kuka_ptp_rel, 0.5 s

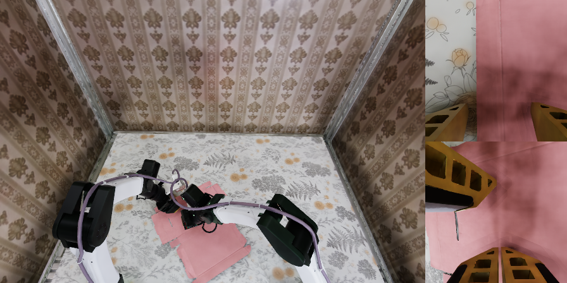R joints 55 123 79 -17 -9 32, 270 117 15, 16 48 -86, 45 -81 -37, 0. L joints -9 106 58 -25 27 44, 349 177 17, 16 -49 -86, -84 -52 13, 55. Camera -81 7 856, 67 2 -74, 3 -100 0

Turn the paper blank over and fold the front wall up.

L: PTP_REL {A1 -0.21, A2 -0.46, A3 -0.60, A4 0.57, A5 -0.17, A6 -0.18}
L: GRIP(56.3)
